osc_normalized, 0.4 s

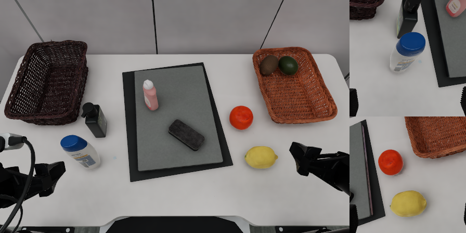R 168 -291 230, 73 8 -68, -11 -97 -23, 100. L 134 269 233, 59 -18 -79, 2 -97 24, 98. Camera -3 2 688, 49 0 -87, 0 -100 0

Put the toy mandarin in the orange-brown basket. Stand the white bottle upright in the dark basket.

[0.232, 0.107, -0.179, 0.011, 0.206, -0.151, -1.00, 0.272, -0.074, -0.123, 0.188, 0.177, 0.288, -0.84]
